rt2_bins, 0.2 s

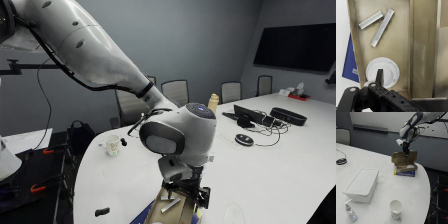R 558 -421 186, 0 2 -100, 58 -81 -2, 88. Camera 350 -624 648, 48 77 -42, 86 -50 6

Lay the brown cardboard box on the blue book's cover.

0 118 142 131 128 128 128 1
